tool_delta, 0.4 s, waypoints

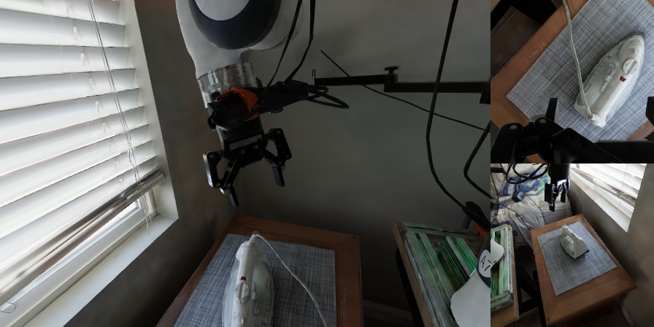R 11 219 369, 21 97 -14, -90 13 -42, 87. Camera 516, -3 39 92, 100 6 0

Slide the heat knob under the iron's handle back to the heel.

R474578619512497561500
